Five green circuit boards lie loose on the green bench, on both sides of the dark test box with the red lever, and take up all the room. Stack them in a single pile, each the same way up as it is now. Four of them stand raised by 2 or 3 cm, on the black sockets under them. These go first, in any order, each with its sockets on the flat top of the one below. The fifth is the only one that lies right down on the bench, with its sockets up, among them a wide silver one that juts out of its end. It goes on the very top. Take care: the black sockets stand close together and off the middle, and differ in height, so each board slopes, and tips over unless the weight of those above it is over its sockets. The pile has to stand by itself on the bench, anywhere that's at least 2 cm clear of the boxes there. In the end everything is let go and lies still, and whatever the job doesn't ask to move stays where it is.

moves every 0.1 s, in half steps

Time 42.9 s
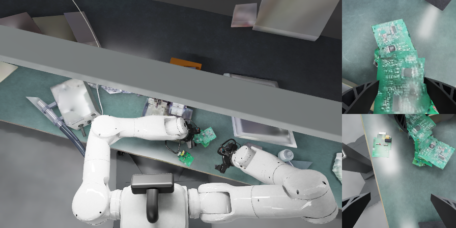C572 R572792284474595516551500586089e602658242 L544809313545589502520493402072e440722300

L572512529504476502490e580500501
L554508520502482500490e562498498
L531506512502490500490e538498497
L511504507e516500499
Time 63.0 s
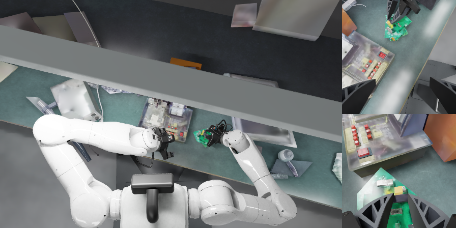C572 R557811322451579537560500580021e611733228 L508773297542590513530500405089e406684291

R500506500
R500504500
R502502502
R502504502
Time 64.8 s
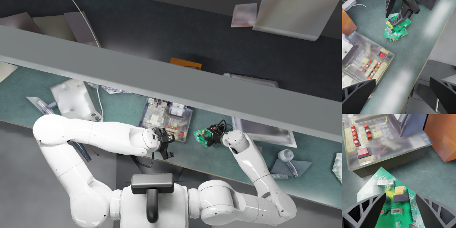C572 R557811322451578537560500580045e611732227 L508773297542590513530500405089e406684291

R523460484
R538438473
R556432466
R566432461
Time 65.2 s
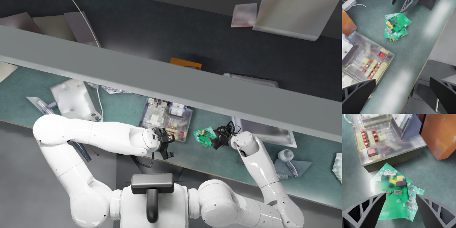C572 R566800316450579536559500581045e612726219 L508773297542590513530500405089e406684291

R571432459
R571432461
R545460479
R516488497
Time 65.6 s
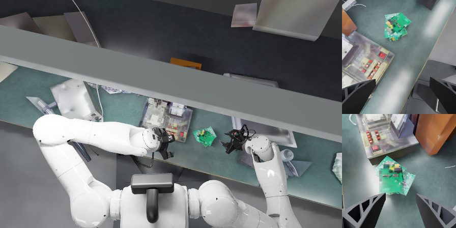C572 R577789310451579537560499580045e610725209 L508773297542590513530500405089e406684291

hold
hold
hold
hold
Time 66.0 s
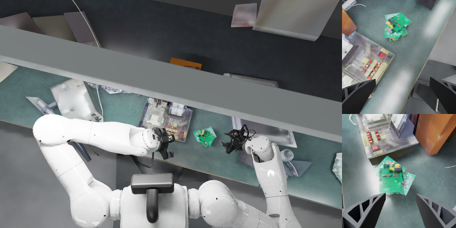C572 R577789310451579538560499580045e610725208 L508773297542590513530500405089e406684291

hold
hold
hold
hold
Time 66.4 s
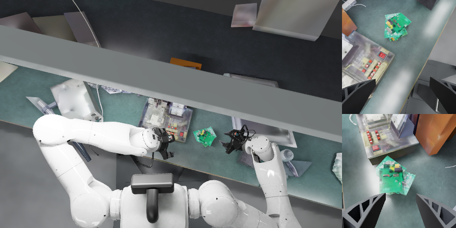C572 R577789310451579537560499580045e609725208 L508773297542590513530500405089e406684291

hold
hold
hold
hold
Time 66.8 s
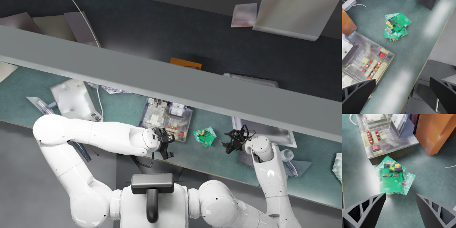C572 R577789310451579537560499580045e609725208 L508773297542590513530500405089e406684291

done
